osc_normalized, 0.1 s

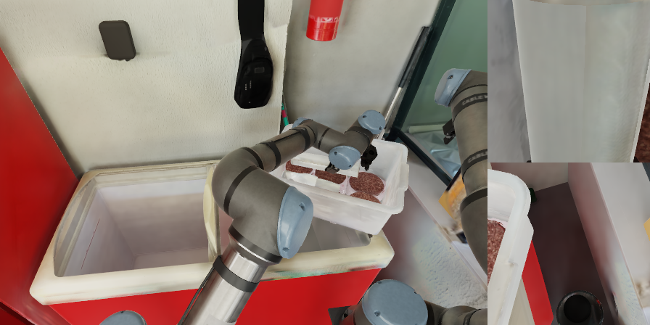R 345 -631 372, 29 -9 -95, -29 -96 0, 88. L 554 -364 135, 42 8 -90, -82 46 -34, 58. Camera -204 62 856, 74 -8 -67, -11 -99 0

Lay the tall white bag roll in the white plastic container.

[0.000, 0.000, 0.000, 0.000, 0.000, 0.000, -1.00, 0.000, 0.000, 0.000, -0.002, 0.002, -0.002, 0.59]
